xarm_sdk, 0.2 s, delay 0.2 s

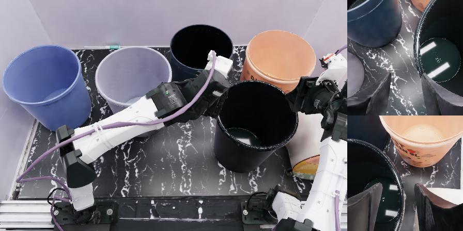R 272 -339 314, 88 18 -44, 15 -98 -10, 45. L 261 -88 298, 71 -41 -58, -49 -87 2, 44. Camera -182 14 958, 51 0 -86, 1 -100 0
right.set_servo_cartesian([271.7, -338.9, 313.7, -167.8, -63.3, -2.2])
right.set_gripper_position(435)
left.set_servo_cartesian([261.1, -88.4, 298.4, 178.4, -54.7, -28.3])
left.set_gripper_position(421)

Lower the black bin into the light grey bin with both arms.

right.set_servo_cartesian([270.8, -338.2, 316.4, -167.5, -63.7, -2.5])
right.set_gripper_position(430)
left.set_servo_cartesian([277.3, -101.6, 315.1, 174.7, -61.5, -10.4])
left.set_gripper_position(427)
